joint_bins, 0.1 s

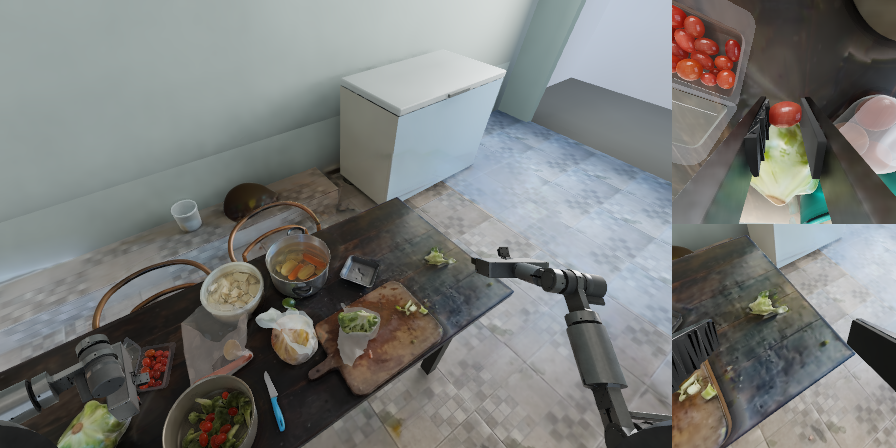R joints 108 -69 -71 -76 12 52 -9, 711 -500 265, 73 1 -68, 1 -100 -1, 96. L joints 92 54 -58 -93 -22 85 11, 342 558 120, -5 11 -99, -85 -53 -1, 21. Torso joints 340. Base. Camera 61 -1 1091, 71 0 -71, 0 -100 0

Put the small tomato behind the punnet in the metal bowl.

128 128 128 128 128 128 128 255 128 129 128 126 128 131 125 53 128 128 128 128
